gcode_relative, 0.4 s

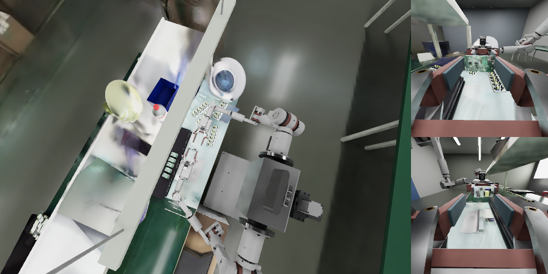R 436 -168 178, -1 100 1, 100 1 0, 53. L 446 -100 183, 2 -100 -4, -100 -2 0, 53. Camera 292 60 1418, 8 -23 -97, -93 -36 0

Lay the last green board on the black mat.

T1 G91 G1 X-0.4 Y-26.2 Z0.0 A0.1 B-0.1 C0.2 S60.0
T2 G91 G1 X43.8 Y14.8 Z-30.0 A25.9 B-9.6 C5.5 S11.9
